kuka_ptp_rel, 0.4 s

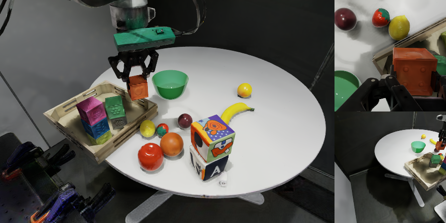R joints -2 9 -5 -133 3 140 -72, 511 -55 180, -3 3 -100, -89 45 4, 49. Camera 190 -448 487, 58 50 -65, 63 -77 -3

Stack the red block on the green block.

PTP_REL {A1 2.24, A2 -2.68, A3 1.20, A4 -5.04, A5 -0.48, A6 2.50, A7 7.70}
GRIP(7.9)
